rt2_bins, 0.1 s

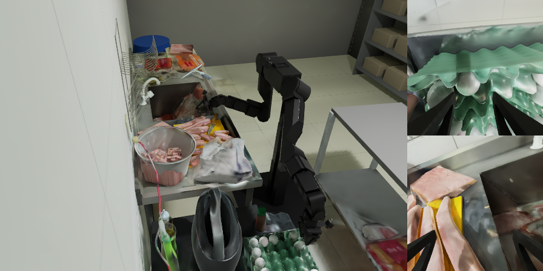R 444 -223 265, 93 1 -36, -10 -95 -30, 99. L 148 776 139, 15 14 -98, 8 99 15, 48. Camera 767 1511 1325, -17 -79 -59, -98 20 0

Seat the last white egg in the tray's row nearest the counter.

0 128 128 128 128 128 128 3 129 127 127 128 133 129 131
